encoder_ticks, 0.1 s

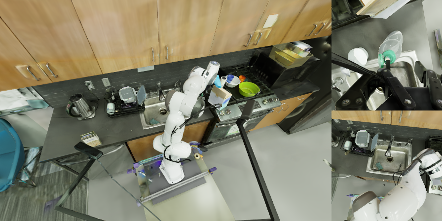R joints -39 6 -16 -106 6 116 -122, 368 -493 382, 10 -3 -99, -90 43 -10, 50. Camera -347 190 1269, 59 -25 -77, -39 -92 0
1599,2115,1871,846,2112,3373,658,50

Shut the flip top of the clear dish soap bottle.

1598,2089,1870,828,2097,3369,656,49
